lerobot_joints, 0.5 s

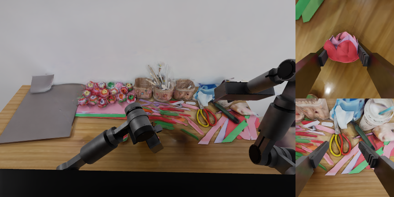R joints 142 -84 -86 -104 5 131 -3, 544 -333 167, 43 0 -90, 0 -100 0, 57. L joints -105 -117 152 -90 0 104 -2, 418 -34 21, 13 -25 -96, -90 -44 -1, 40. Torso joints 543. Base. Head 0 50. Camera 143 0 653, 64 0 -77, 2 -100 1
{"right_j1.pos": 141.6, "right_j2.pos": -84.4, "right_j3.pos": -86.5, "right_j4.pos": -104.5, "right_j5.pos": 4.6, "right_j6.pos": 131.0, "right_j7.pos": -2.6, "right_grip.pos": 62, "left_j1.pos": -104.7, "left_j2.pos": -117.2, "left_j3.pos": 152.2, "left_j4.pos": -89.7, "left_j5.pos": -0.2, "left_j6.pos": 104.3, "left_j7.pos": -2.0, "left_grip.pos": 43, "t1.pos": 543.0, "forward.pos": 0.0, "left.pos": 0.0, "turn_left.pos": 0.0, "pan.pos": 0.0, "tilt.pos": 49.9}

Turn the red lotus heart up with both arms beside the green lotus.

{"right_j1.pos": 141.6, "right_j2.pos": -84.4, "right_j3.pos": -86.5, "right_j4.pos": -104.5, "right_j5.pos": 4.6, "right_j6.pos": 131.0, "right_j7.pos": -2.6, "right_grip.pos": 62, "left_j1.pos": -104.1, "left_j2.pos": -116.9, "left_j3.pos": 150.1, "left_j4.pos": -95.9, "left_j5.pos": -0.3, "left_j6.pos": 106.9, "left_j7.pos": 1.9, "left_grip.pos": 39, "t1.pos": 543.0, "forward.pos": -0.2, "left.pos": 0.1, "turn_left.pos": 0.0, "pan.pos": 0.0, "tilt.pos": 49.8}
